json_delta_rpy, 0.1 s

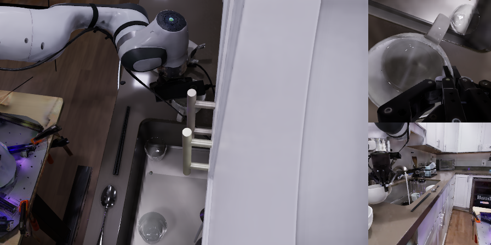R 577 217 88, -3 0 -100, -95 -32 2, 5. Camera 697 -439 1135, -6 48 -87, 99 12 0

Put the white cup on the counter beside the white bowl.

{"arm": {"position": {"x": 0.1, "y": -0.7, "z": -8.5}, "rotation": {"roll": 0.0, "pitch": -0.1, "yaw": -0.1}, "grip": 0.00}}
